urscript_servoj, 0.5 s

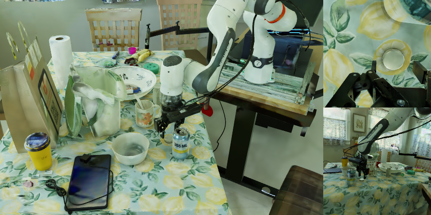R joints -7 47 -11 -93 10 139 97, 653 -199 34, -1 -2 -100, 87 -49 0, 65. Camera 1551 262 830, -73 -41 -55, -49 87 1
servoj([-0.1143, 0.8183, -0.1994, -1.6262, 0.1705, 2.4218, 1.7003])
rq_move(65)

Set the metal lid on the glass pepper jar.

servoj([-0.1304, 0.8534, -0.1818, -1.6095, 0.1907, 2.4459, 1.6800])
rq_move(64)
